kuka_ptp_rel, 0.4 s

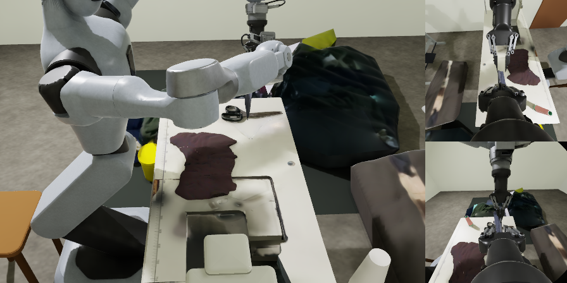R joints -133 -61 99 89 84 -22 -38, 494 135 255, 3 77 -64, 100 -3 1, 28. L joints 111 42 -72 -87 -58 15 65, 503 186 231, 0 -43 -90, -100 2 -1, 9. Camera 305 -954 894, 3 77 -64, 100 -4 0

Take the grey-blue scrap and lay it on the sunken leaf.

R: PTP_REL {A1 -1.55, A2 -3.41, A3 -0.91, A4 -1.77, A5 0.79, A6 1.29, A7 2.23}
R: GRIP(24.9)
L: PTP_REL {A1 -0.01, A2 0.01, A3 -0.05, A4 0.10, A5 -0.04, A6 0.03, A7 -0.01}
L: GRIP(0.0)
